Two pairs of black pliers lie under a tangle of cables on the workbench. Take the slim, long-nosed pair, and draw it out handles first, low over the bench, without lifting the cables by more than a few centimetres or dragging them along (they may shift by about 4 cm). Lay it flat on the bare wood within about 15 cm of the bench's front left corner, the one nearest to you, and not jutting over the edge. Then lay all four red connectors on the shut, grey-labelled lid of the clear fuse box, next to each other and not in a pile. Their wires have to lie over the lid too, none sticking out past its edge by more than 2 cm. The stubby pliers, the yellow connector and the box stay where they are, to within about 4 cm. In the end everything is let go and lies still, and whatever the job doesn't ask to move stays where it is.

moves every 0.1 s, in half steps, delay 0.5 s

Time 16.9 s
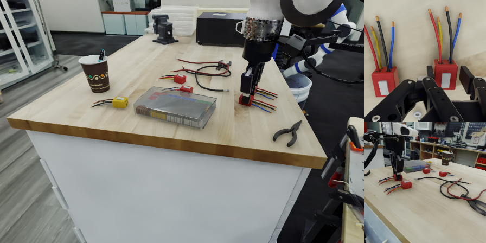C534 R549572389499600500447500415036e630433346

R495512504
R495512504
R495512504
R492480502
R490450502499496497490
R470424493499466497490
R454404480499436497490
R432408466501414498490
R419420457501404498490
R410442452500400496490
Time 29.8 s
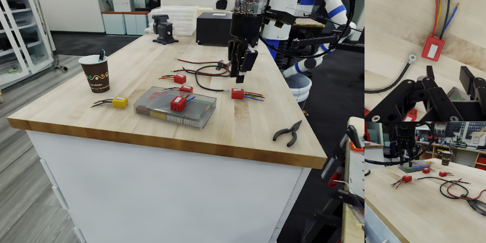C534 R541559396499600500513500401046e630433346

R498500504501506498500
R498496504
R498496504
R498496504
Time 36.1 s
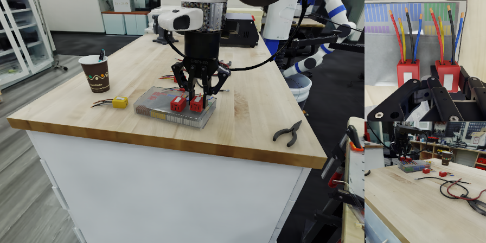C534 R510562362499600500592501461031e613438345

hold
hold
R502510501
R503520499
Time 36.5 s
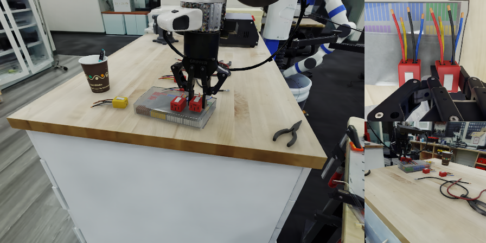C534 R509562362499600500592501462031e612439345

R503522499
R500520500
R497514501499500502514
R495508502501500503511
R496500500501500503511
R495494502
R494462508
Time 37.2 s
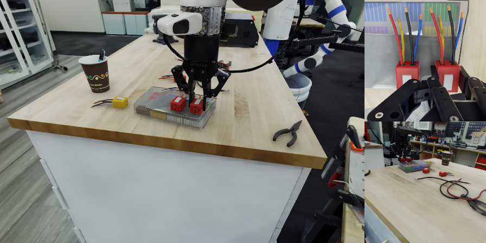C534 R510564362500600499592499462031e611439345

R494434515
R496430537499516502500
R500434559500532500500
R502454572498560499500
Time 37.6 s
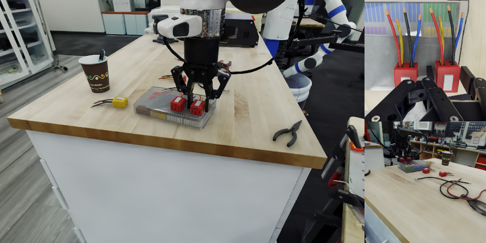C534 R510565362501600499592499462042e611439345

R501474575498580499500
R500490572496594500500
R494500570496600500500
R490506570496602500500
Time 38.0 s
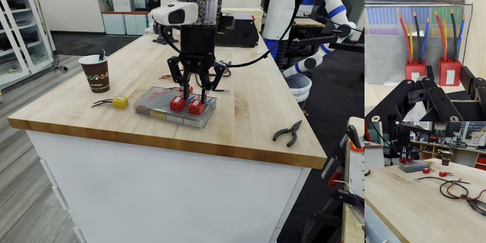C534 R507559366499600500591501459042e612439345

R486508568494604499500
R484508568494604499505
R482508567493604501505
R482512567493604501506
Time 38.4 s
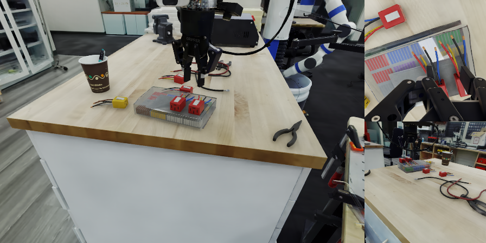C534 R507554378499600502571502429042e613439347

R483518566493606501500
R484538559493586501500
R482556554493564501500
R485568533493540501500
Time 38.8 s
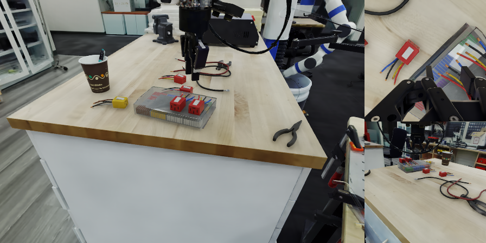C534 R506554390499600503528503404045e609441350

R484572517495524502500
R485552503495516504500
R486530497495512504500
R487510495494510506500
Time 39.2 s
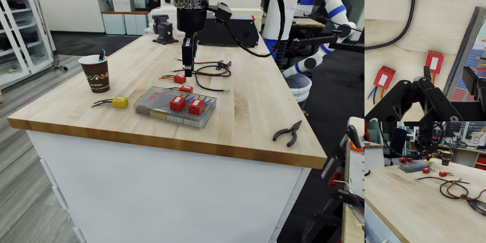C534 R505557402500600503482503402049e605444353

R488500493494508506500
R489498494494508506500
R492500494494508506500
R494502494495506504500
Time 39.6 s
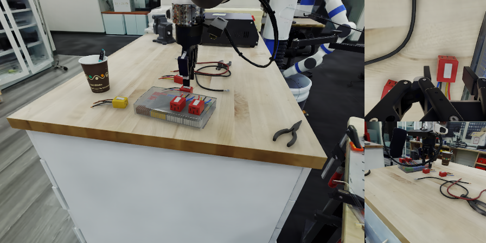C534 R504566405502600503472503404049e600448355

R497502496
hold
hold
hold
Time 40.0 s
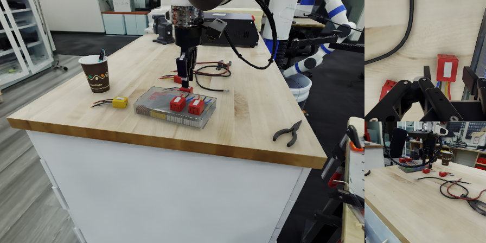C534 R503567405502600502470502404049e599449356

hold
hold
hold
hold
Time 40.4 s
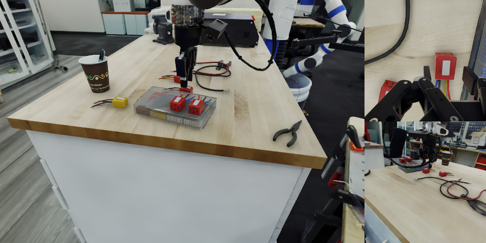C534 R503566405500600500468500405049e599449356

R503518499
R500534500500502500500
R500542500
R500542500
R500532500
R500520500
R500508500
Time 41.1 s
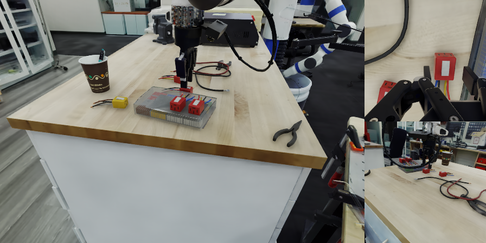C534 R503568405500600500468500405049e599449356

R500502500
R500498500500500500460
R500498500500500500460
R500498500500500500460
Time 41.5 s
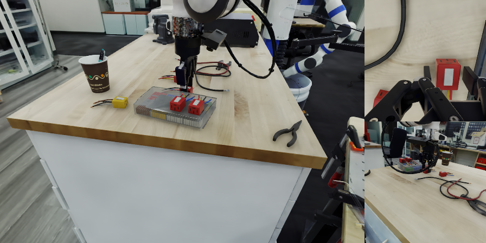C534 R503574405500600500468500405049e597451357

R500498500500500500466
R500498500500500500470
R500498500500500500470
R500498500500500500470
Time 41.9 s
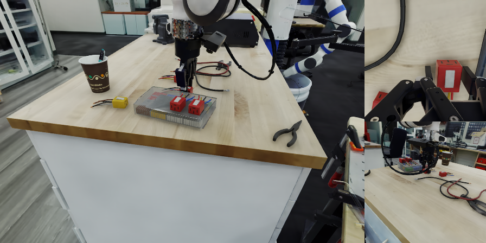C534 R503575405500600500467500405040e596451357

hold
hold
hold
hold
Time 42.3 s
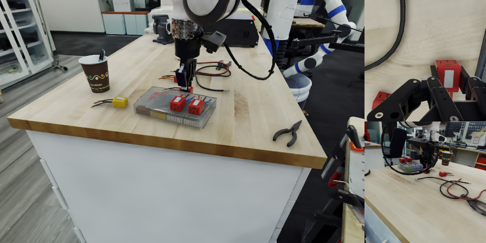C534 R503575405500600500467500405031e597451357

R499466497
R499434497
R495408488500506500490
R496392478501510498490
R496400466499538497490
R494418456500564496490
R490442447499584493490
R486460442499592493490
R482474440499596493490
R480482439501598494490
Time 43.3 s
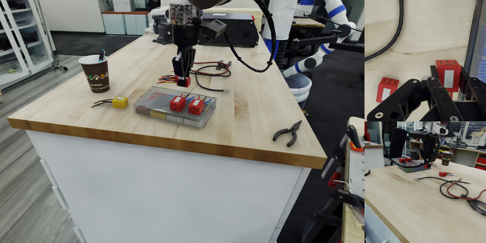C534 R500564404497600500463499407031e599449356

R480486439499600493490
R478486439499600493490
R478488440499600493490
R475490441498602495490
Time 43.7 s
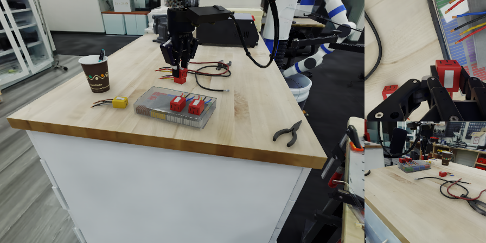C534 R497556396497600500429498430031e602446352

R472498442498602495490
R469506443499600493490
R473528449499572493490
R474548456501546494490
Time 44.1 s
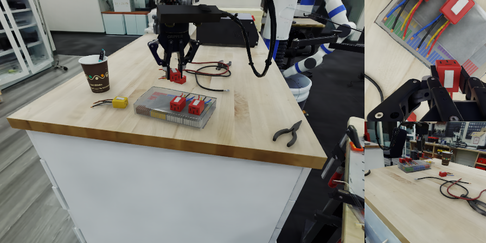C534 R493554386498600500403498474031e600446348

R482556474501522494490
R487554491502512496490
R487536502501506498490
R490518506
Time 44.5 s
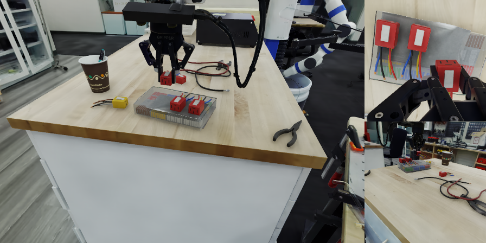C534 R489553377498600500403498524031e599447345

R491506504
R489498503
R490498502
R492500502
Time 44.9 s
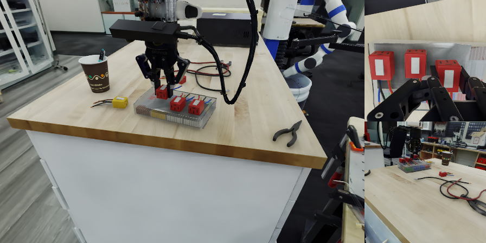C534 R488561372500600500407501538031e595449343

R493502501
R496502500
hold
hold
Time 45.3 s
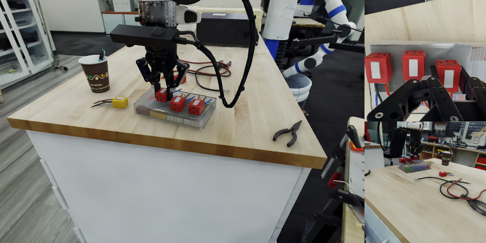C534 R487562372500600499408501539031e594450343

hold
R504498500
R505498498
R505498498
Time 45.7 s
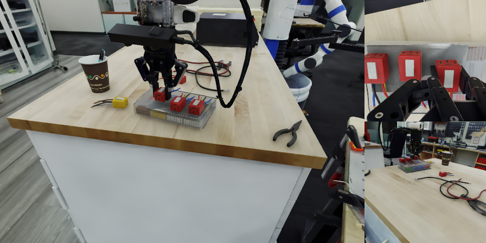C534 R486562372500600500408500539031e593451342

R505498498
hold
hold
hold
hold
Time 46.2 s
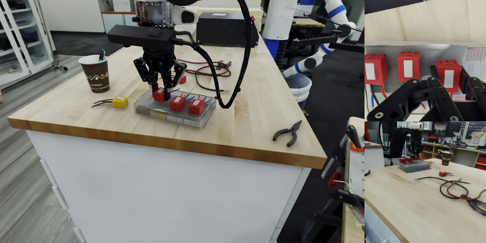C534 R486562373500600500408500539031e593451342

R501506498
R501514498
R500518500
R500522500
R500522500
R500520500
R497516501502498501514
R497512501501498503510
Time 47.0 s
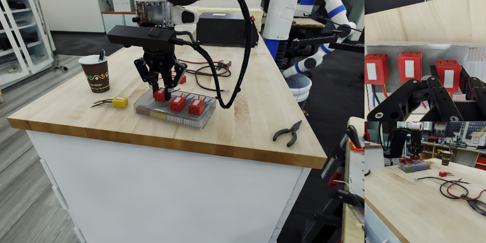C534 R486563372501600500408501539031e593451342

R497504501501498503510
R496496500
R500470513
R502444526
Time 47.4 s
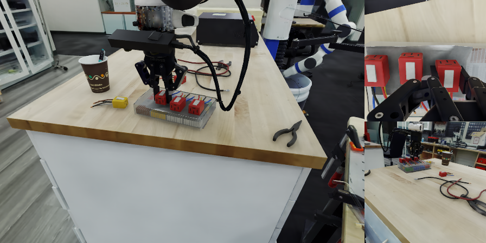C534 R487564372502600500408502539031e592452342

R512444563501476503500
R522452594500452500500
R530474618500428500500
R532492631501412498500
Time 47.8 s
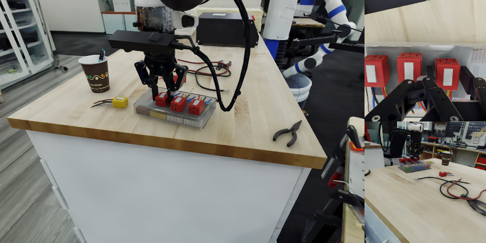C534 R487564372502600500408502539041e592452342

R531502628503404499508
R527506623503398499508
R521508622503396499510
R518512623503396499500
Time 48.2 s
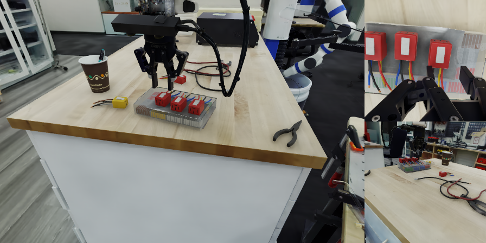C534 R487557380500600500404501527041e594450345

R516514627503396499508
R515516628505394498500
R513530623505406498507
R512544618505416498500
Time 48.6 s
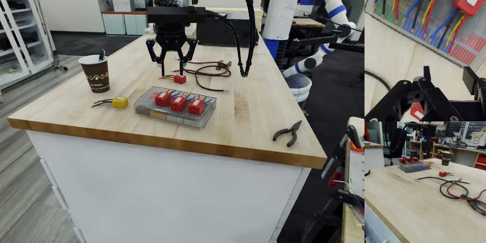C534 R492556399500600499402500482049e595451352

R504560582504444497500
R498570551504466497500
R489554526505480498500
R483534514506488501500
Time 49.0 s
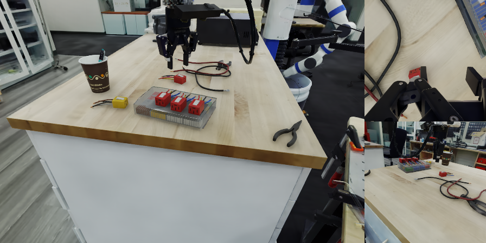C534 R496557417499600499423499437057e595453360

R483516514505490503500
R486504517507492504500
R490504519507494504500
R492506519508494502500
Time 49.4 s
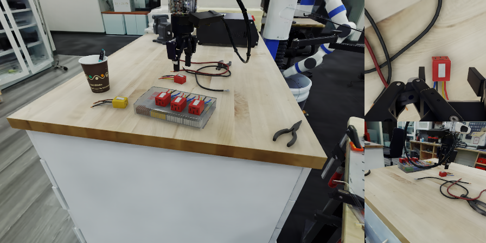C534 R499564428501600498441499419061e593458366

R494506515505494503500
R497508510
R497506505
hold
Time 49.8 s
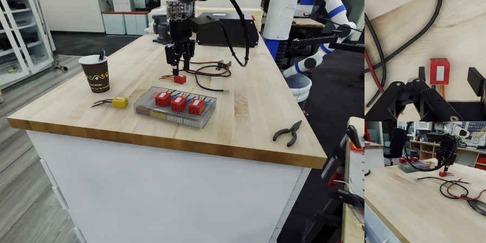C534 R498566428501600498443499418061e592460367

hold
hold
hold
hold
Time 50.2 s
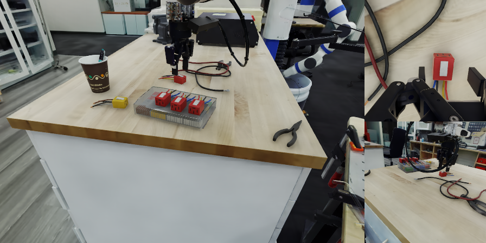C534 R497567430500600500445500416061e592460368

hold
R501514498501504498500
R501528498
R501538498
R501544498
R501536498500506500492
R501526498500506500492
R502514496500506500486
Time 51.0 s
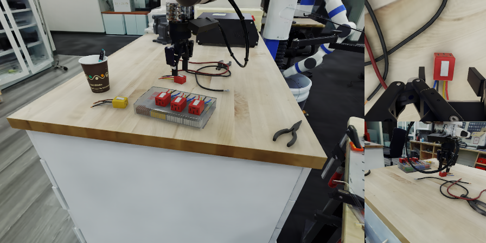C534 R497568430500600501446500416061e592461368

R502506496500506500492
R502502496500506500460
R502502496500506500460
R502502496500506500460
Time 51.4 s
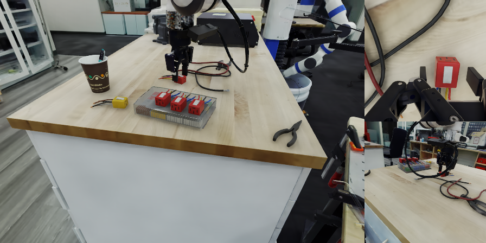C534 R497573430500600501446501416056e591462369

R502502496500506500470
R502502496500504500470
R502502496500502500470
R502502496
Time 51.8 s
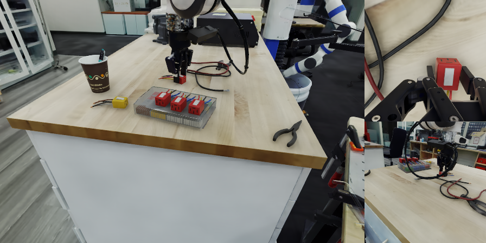C534 R497574430500600501446501416036e590463369

R502502496
R502502496
R502502496
R501468494
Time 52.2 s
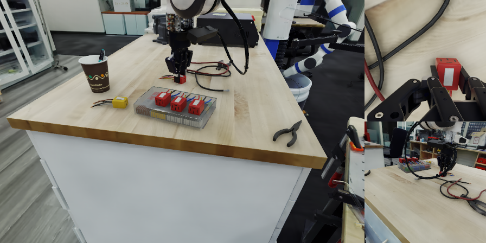C534 R497574430500600501444501417031e590463369

R502434492
R493396471500526500490
R487364452498550499490
R477378415497574496490
R466404386497588496490
R458442366496598495490
R456468358495602497490
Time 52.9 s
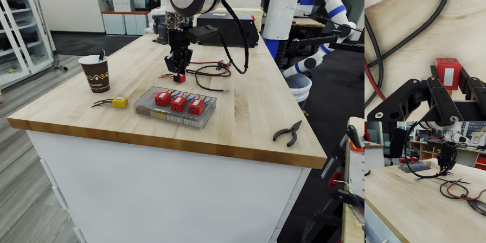C534 R496572430499600501443500418031e591462368

R456482358495604497490
R458482362495604497490
R459482365495606497490
R458482366495606497490
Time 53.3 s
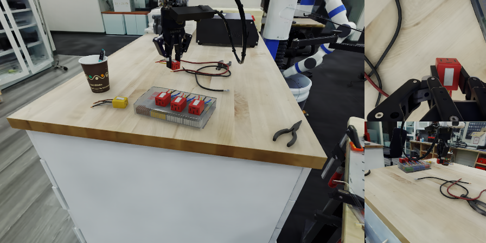C534 R490556419498600502417500444031e592457361

R462506389495582497490
R467530410495558497490
R478542452495534497490
R484548483495518497490
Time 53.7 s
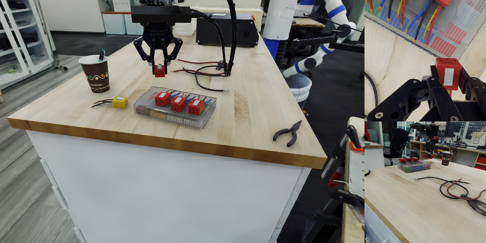C534 R481555396499600503400499494031e590456352

R486532504496508498490
R486512509
R486498506
R484490500
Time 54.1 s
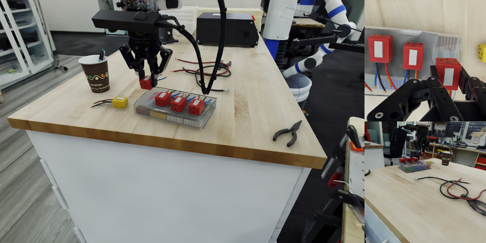C534 R477557378500600502406499533031e588456345

R485488499
R485490499
R488492501
R494498499
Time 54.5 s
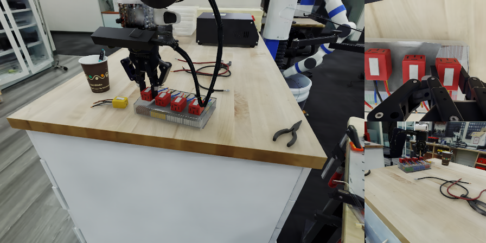C534 R477563377502600502407501538031e585459345

R500500500
hold
hold
hold
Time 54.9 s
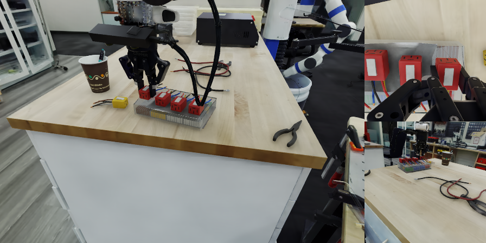C534 R475562377500600501408500539031e585459345

hold
hold
hold
hold
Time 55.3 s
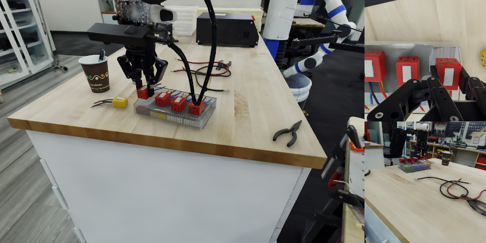C534 R474562377501600501408500539031e584460345

R503508499
R503516499
R503520499
R501522498
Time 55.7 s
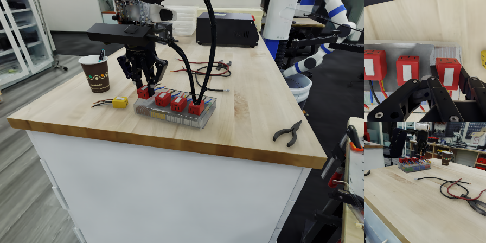C534 R475562377501600500408501538031e584460345

R500520500
R498514499
R497510501500500504514
R496506500500500504510
R496500500500500504510
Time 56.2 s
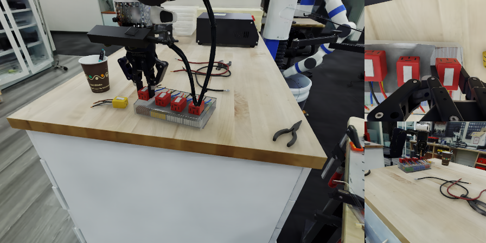C534 R475563377502600500408502538031e584461345

R496494503500502504510
R496462503
R496432503
R515394506501500503510
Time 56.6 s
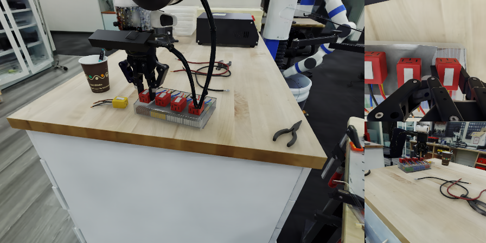C534 R475565377503600500408503538031e583461345

R538366509502500501510
R567364518502500501532
R589374525502500501525
R593406525503500499535
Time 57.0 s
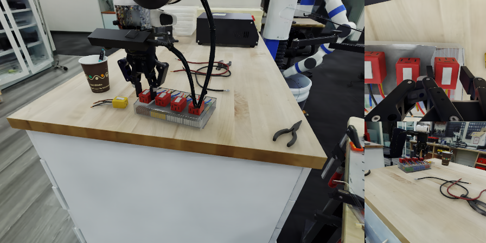C534 R475564377502600500408502538041e584461345

R591434521504500497525
R570466513504498497516
R549488506504498497506
R535502503
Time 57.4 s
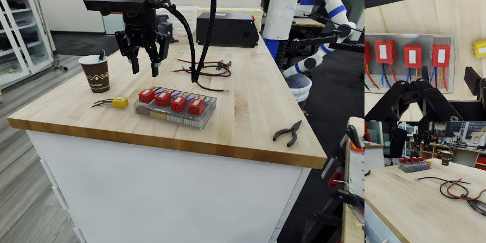C534 R476546379500600499408501539058e589455345

R528506503505498498500
R523504503505498498500
R520502504505500498500
R515498501
